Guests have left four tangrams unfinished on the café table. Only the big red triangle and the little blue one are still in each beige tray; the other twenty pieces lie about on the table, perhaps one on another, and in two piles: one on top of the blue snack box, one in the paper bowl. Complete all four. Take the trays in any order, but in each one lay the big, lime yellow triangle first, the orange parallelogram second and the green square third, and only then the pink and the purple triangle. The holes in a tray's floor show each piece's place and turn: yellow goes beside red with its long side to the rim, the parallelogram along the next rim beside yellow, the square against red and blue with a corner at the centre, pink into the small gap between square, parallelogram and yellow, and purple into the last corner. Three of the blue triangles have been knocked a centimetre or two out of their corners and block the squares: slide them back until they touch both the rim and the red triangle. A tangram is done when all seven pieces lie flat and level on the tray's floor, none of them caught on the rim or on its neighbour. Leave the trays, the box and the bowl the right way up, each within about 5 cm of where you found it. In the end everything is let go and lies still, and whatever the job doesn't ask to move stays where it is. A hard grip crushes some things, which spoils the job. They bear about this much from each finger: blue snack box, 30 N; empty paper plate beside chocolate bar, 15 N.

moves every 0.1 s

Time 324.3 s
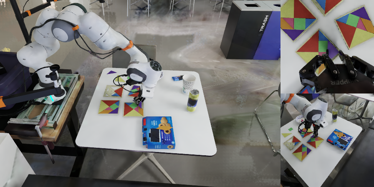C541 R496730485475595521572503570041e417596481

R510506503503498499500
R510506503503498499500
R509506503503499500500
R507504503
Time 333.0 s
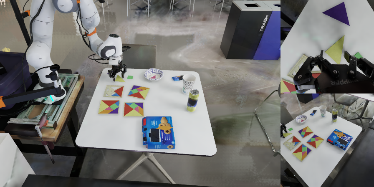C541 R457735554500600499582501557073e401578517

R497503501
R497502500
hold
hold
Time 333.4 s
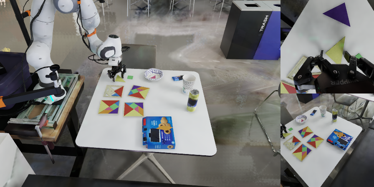C541 R456736554500600499582500557073e401578518

hold
hold
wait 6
R500499500500500500482
R500499500500500500482
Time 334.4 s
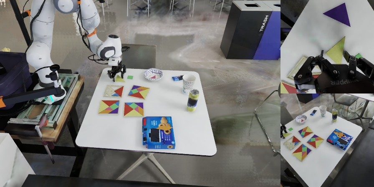C541 R456736554500600499582500557067e401578518

R500499500500500500484
R500499500500500500494
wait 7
R501494500
R502487500
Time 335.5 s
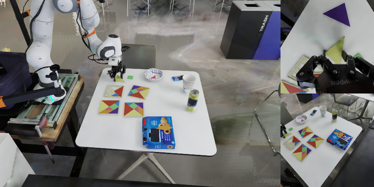C541 R456736554501600499582500557058e400577517

R500472493501494502500
R497457486501487504500
R492459468501474506500
R490468466501474505500
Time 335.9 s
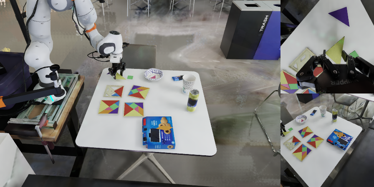C541 R457727551497600501573501568058e395574513

R485478456501466507500
R485488466501472506500
R484493462503466507500
R487495472504473506500
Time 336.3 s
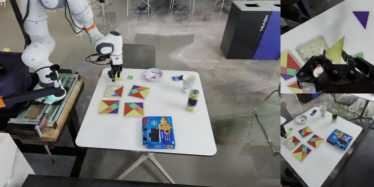C541 R453725539492600500549504587058e390571509

R485497462505464508500
R485506463505464508500
R485516464506465507500
R489519477505477505500
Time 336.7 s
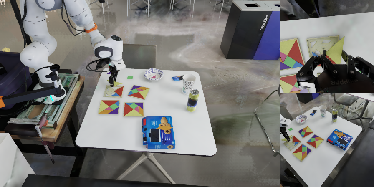C541 R449727528485599500518503598058e390571506

R494520489503486504500
R499515497502492502500
R503509501502494500500
R506504501502495499500
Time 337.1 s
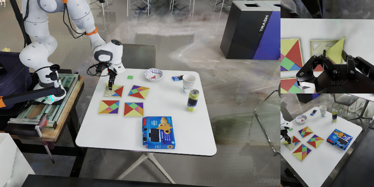C541 R446731526482598500511502599058e393572504

R508502500502496499500
R508501500501497499500
R508501500
R507501500
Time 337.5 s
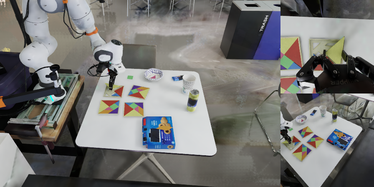C541 R447731527482598500508501600058e394572504

R505501500
R503501499
R502501499
hold
